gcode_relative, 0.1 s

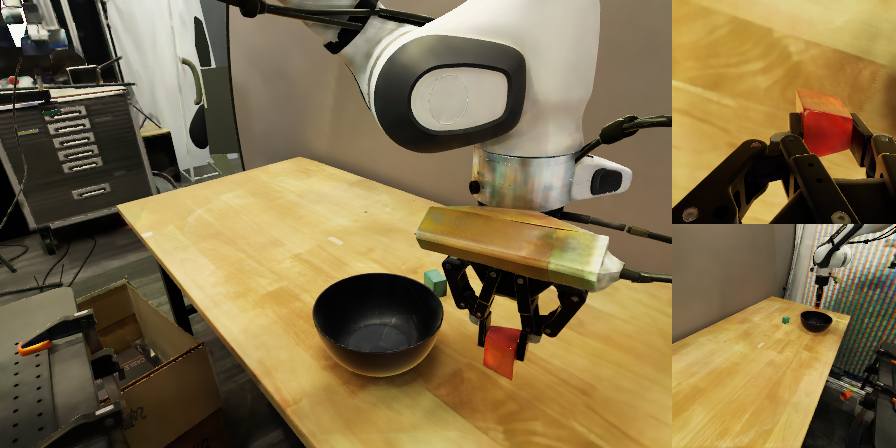R 606 -308 86, -1 -2 -100, -37 93 -2, 32. Camera 275 -526 409, 46 78 -43, 84 -54 -6

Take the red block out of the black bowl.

G91 G1 X-0.1 Y0.1 Z-6.1 A-0.1 B0.0 C-2.7 S0.5
